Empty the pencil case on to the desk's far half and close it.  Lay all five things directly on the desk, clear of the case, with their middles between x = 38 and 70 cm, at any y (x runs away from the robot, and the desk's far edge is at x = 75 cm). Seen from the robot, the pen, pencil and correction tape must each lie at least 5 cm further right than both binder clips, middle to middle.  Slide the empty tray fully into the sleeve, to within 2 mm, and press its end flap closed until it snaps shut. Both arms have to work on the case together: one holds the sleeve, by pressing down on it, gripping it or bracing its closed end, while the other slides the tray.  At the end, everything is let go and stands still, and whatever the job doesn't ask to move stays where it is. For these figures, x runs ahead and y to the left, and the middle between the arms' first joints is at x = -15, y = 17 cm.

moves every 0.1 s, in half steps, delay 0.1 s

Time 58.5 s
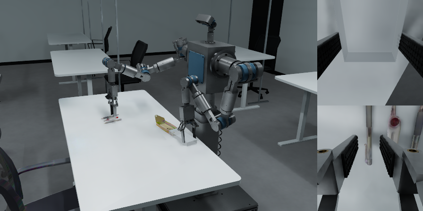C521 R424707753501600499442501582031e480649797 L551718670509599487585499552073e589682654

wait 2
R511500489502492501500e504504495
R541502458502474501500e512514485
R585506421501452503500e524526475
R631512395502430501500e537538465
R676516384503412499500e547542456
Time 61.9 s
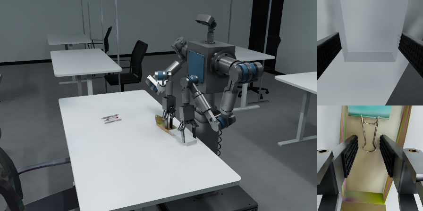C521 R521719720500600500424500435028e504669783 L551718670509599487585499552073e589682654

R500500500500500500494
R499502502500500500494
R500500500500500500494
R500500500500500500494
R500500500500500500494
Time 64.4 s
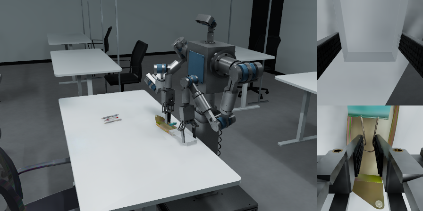C521 R520708722500600501424500436015e502665779 L551718670509599487585499552073e589682654

hold
hold
R489500496500508500500e498498499
R459502485501526498500e490494503
R417504475499550497500e479488509
R376508473498570499500e470484517
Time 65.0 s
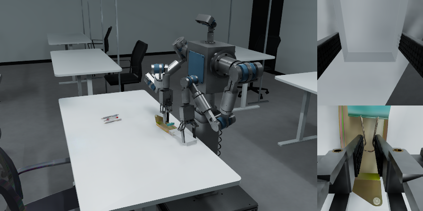C521 R511708720502600501412502452015e499664780 L551718670509599487585499552073e589682654

R342510481498584499500e465478519
R317512498498596499500e460474521
R303514518500600500500e459470525
R303516541500598500500e459468523
R317518560502592501500e463470525
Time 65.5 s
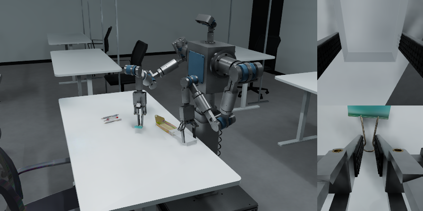C521 R459712723502600499411502545015e489657786 L551718670509599487585499552073e589682654

R341518571502584501500e467472524
R373514570502568501500e473476520
R409512560502550501500e479480516
R449508539502530501500e488488510
R481504516500510500500e495496502
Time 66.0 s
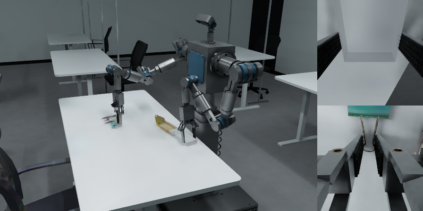C521 R435716737501600500441500581015e484652789 L551718670509599487585499552073e589682654

R495500502
hold
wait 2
R500502500
R500506500
R500512500
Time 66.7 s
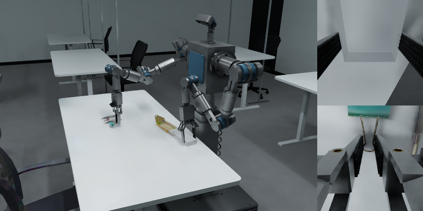C521 R434716737501600499441501581015e484652790 L551718670509599487585499552073e589682654

R500516500
R500514500e511508489
R500510500e512508485
R503506499500502500517
R500502500500502500517
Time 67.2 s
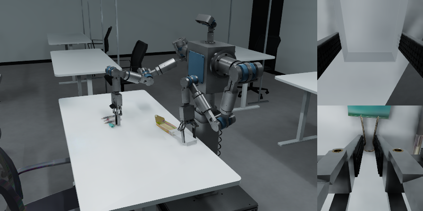C521 R434719737501600500442501581024e485653789 L551718670509599487585499552073e589682654

R500500500500500500513
hold
hold
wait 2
R500488500
R500476500
